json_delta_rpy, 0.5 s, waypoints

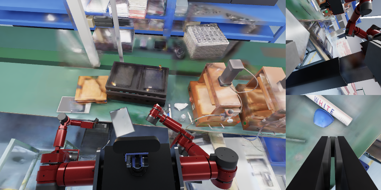R 442 -221 70, 19 -31 -93, -84 -55 1, 4. L 354 256 129, -13 -99 -8, -42 -2 91, 78. Camera -104 -15 1253, 54 -3 -84, -4 -100 0

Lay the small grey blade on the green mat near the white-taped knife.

{"right": {"position": {"x": 4.0, "y": -25.0, "z": 15.0}, "rotation": {"roll": -6.3, "pitch": -4.6, "yaw": -0.7}, "grip": 0.00}, "left": {"position": {"x": -0.1, "y": -0.8, "z": 1.0}, "rotation": {"roll": 0.0, "pitch": -0.1, "yaw": -0.1}}}
